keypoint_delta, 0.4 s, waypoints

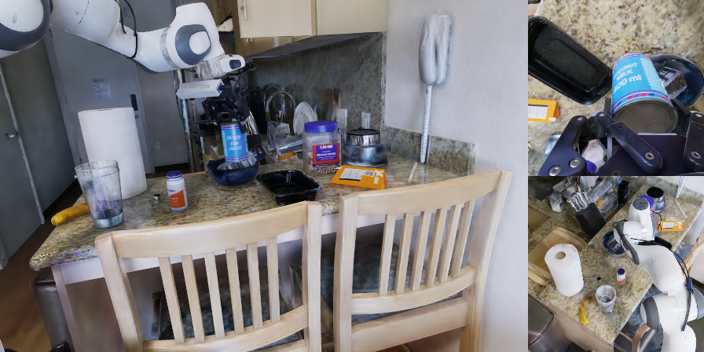R -103 153 996, 18 95 25, -84 2 54, 72. Camera 347, -2 29 96, 100 8 0

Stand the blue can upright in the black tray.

R630543499464502516536498480
